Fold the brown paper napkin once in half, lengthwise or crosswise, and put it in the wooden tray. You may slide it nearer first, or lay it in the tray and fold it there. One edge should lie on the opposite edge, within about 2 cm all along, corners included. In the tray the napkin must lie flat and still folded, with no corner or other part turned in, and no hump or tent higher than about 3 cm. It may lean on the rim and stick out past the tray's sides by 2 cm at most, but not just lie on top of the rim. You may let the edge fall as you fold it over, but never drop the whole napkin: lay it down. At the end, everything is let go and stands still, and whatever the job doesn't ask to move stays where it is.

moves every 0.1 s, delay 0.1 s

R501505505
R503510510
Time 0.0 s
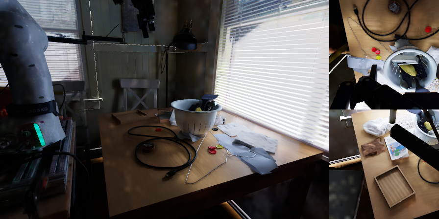C516 R487480440522597490465518592088e372409381

R505520521502499499495
R507528530502499499495
R509539540503499499490
R510547547504499500494
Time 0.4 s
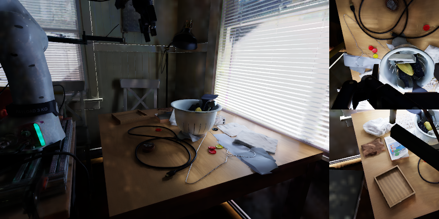C516 R489486446524597491463518591081e377407383

R512552553505500500490
R512555556505500500494
R513556557505500500487
R514555557504499499493
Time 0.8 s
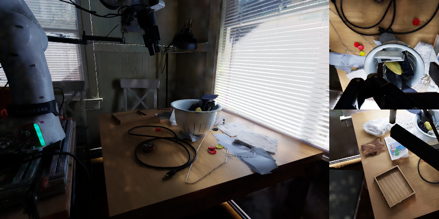C516 R492501461524597496461513591070e388405390

R516554556504499499488
R518552557504499499494
R520552558504499499490
R521552559504499499494
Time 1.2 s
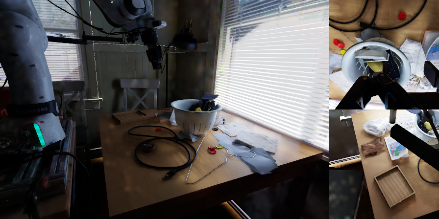C516 R495517477525597501459510591056e403406398

R521553560504499499490
R521554561504499499494
R521554562505500499489
R520554563505500499494
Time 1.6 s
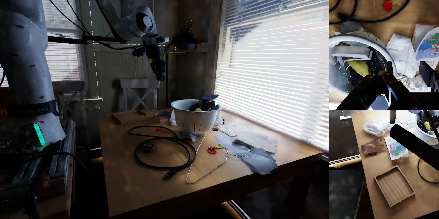C516 R499533492527596505458507590046e421411407

R520554563505499499488
R522555562504499499494
R524555562504499499492
R525555563504500498500
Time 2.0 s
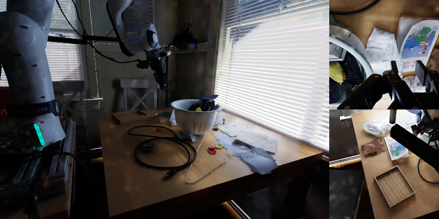C516 R502548509526596510456503590033e436421418

R526554563504500498495
R526554564504500498500
R527553564503500497500
R528553564503500497500
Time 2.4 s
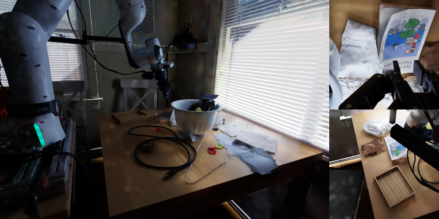C516 R506563525526596513455500589028e446436430

R528551563503500497500
R528549561503500497500
R527545554502500497500
R526541548501499496500
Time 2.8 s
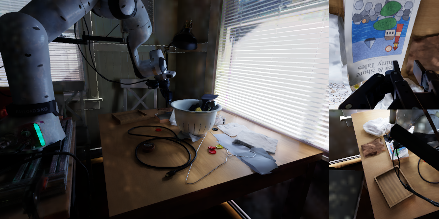C516 R511577541526595518455496589028e450454440

R523533538500499497500
R520526531499499497500
R516516520498499497500
R512508512498499498500
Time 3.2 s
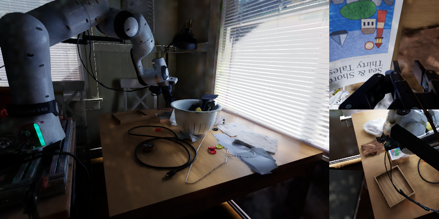C516 R515585551528594519455495589028e452467446

R508503506498499498500
R506501502497499499500
R504500500497499499500
R503501499497499499500
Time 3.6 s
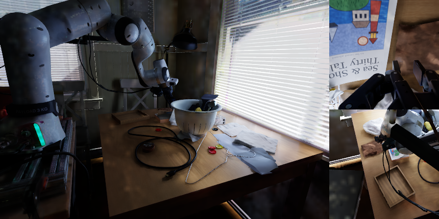C516 R517586552529594519454496589028e451471447

hold
hold
hold
hold
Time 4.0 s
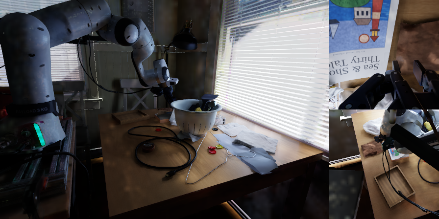C516 R517586552529594518454498589028e451472448

hold
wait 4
R501502501
R502504502
R503506503
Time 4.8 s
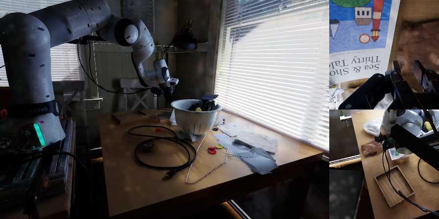C516 R517586552529594518454498589028e451473448

R504508504
R504509505
R504508505
R505509505
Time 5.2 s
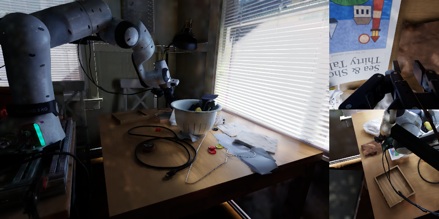C516 R518588553529594517454498589028e451475448

R505509505
R505508505
R504509505
R503510504
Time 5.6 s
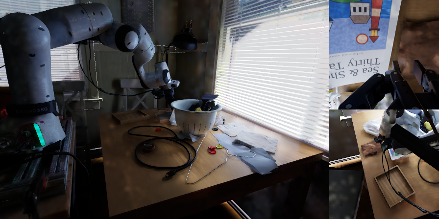C516 R519590554529594517454498589028e451478449

R502509503
R502510502
R502510502
R502510502
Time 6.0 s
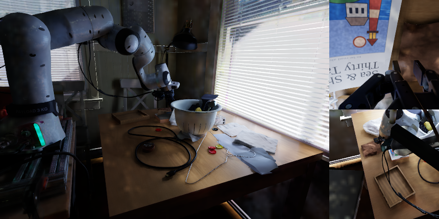C516 R520593554529594517454498589028e451481449

R502510501
R502510501
R502510501
R502509501
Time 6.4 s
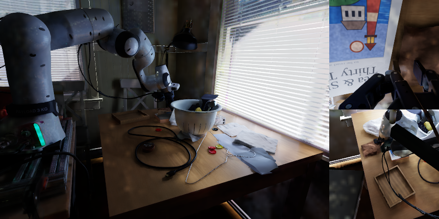C516 R520595555529594518454498589028e451484450

R502510500
R501512499
R501515498
R500517498
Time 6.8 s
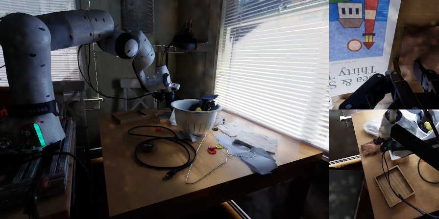C516 R520595555529594518454497589028e450485450

R500500500
R500500500
hold
hold
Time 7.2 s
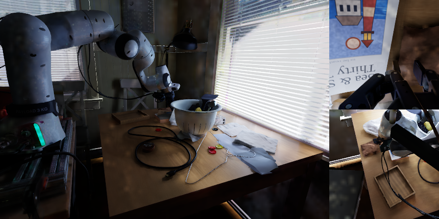C516 R520595556529594518454498589028e450485450

R500501499500500500472
R500502499500500500472
R500502499500500500476
R499502498500500500486
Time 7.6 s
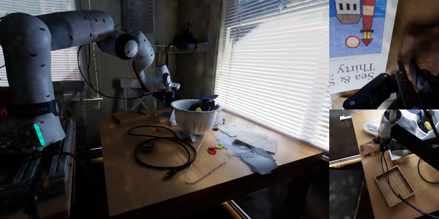C516 R520595556529594518454498589009e450485450

R499502499500500500491
R499502499500500500491
R499501499500500500491
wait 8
R499494500
R499488501
R496475500
R493462500
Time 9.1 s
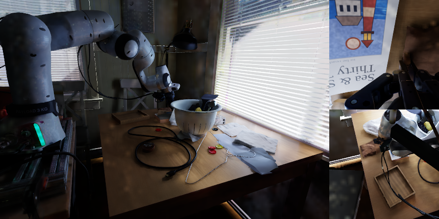C516 R520595556529594518454498589009e450483450

R487444498502500501491
R483431495
R477425488503501502491
R471424480503502503491
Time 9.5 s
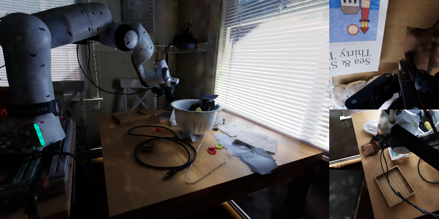C516 R518581557530593519452497588009e450472448

R464431471504502504491
R458438464504501505491
R451448457504501505491
R446455454504501505491
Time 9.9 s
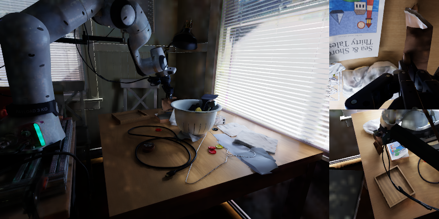C516 R510565551528593522452493588009e447452442

R439466451504501504491
R434474451504501504491
R430481451504501503491
R430484451504501502491
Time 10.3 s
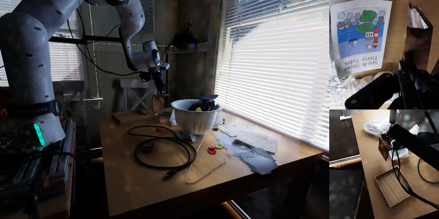C516 R494560539523594525453488588009e442436434

R432485452504500501491
R434485453504500500491
R435485455504500500491
R436484457504501500491
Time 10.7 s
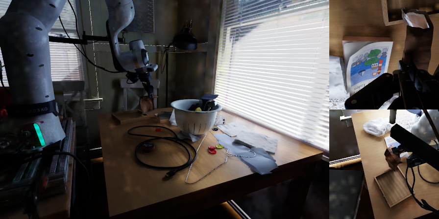C516 R475561525521594528453485587009e434426429

R441483462504501500492
R446483467505500500491
R458483475504500499492
R467484482504500499491
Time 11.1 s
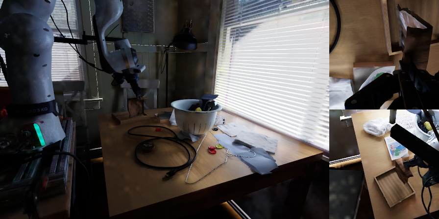C516 R459561513519594529454482587009e425419425

R480485493503500499491
R489485501503500499491
R495486506503499499491
R498487508503499498492
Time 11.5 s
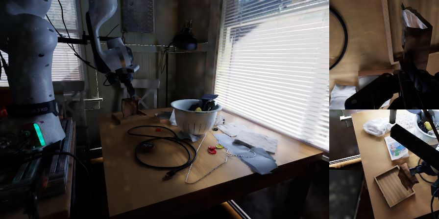C516 R454560509519594530455482587009e421416423

R498488508503499498492
R498489509503499498492
R499490509
R500492507
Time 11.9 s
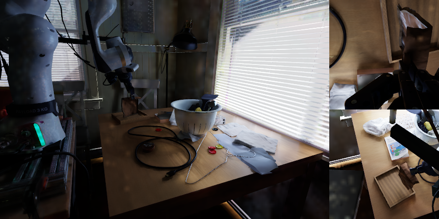C516 R454558510520593531454480587009e420416422

R501496505
R502499503
R502501502
R502502501
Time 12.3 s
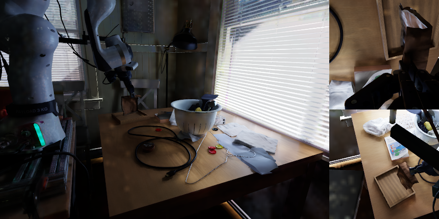C516 R454556511521592533454480586009e419415422

R501503501
R501503500
R500503501
R500503501
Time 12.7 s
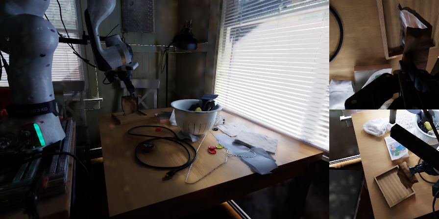C516 R454556511521592533454480586009e420415422

R500503501
R500503501
R500502501
hold
hold
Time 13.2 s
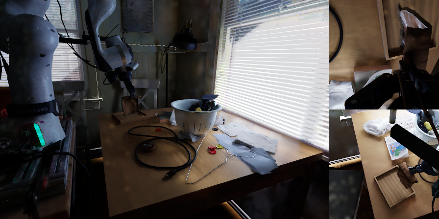C516 R454557511521592532454480586009e420416422

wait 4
R500503500
R500506501
R502513502
R503518503
